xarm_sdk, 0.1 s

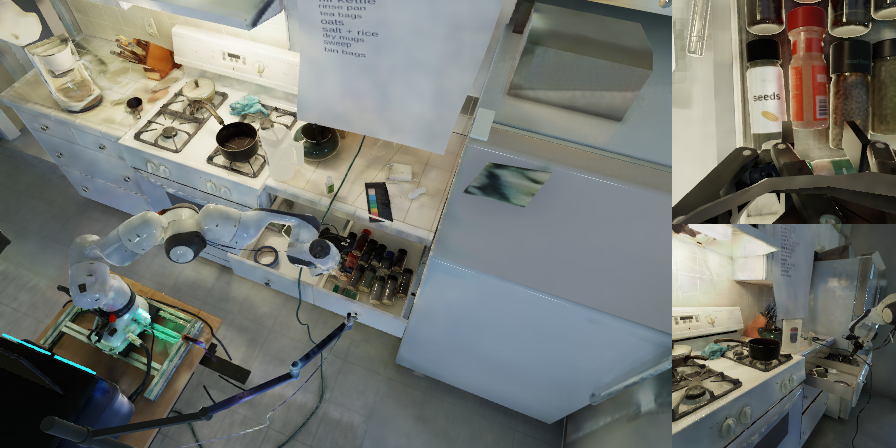R 478 -665 108, 34 -9 -94, -2 -100 9, 42. Camera -294 -975 1638, 52 22 -82, 39 -92 0
arm.set_servo_cartesian([477.7, -665.1, 108.4, 174.6, -19.9, 0.5])
arm.set_gripper_position(401)

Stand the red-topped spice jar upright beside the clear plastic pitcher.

arm.set_servo_cartesian([494.4, -668.5, 92.2, 175.5, -20.9, 1.0])
arm.set_gripper_position(400)
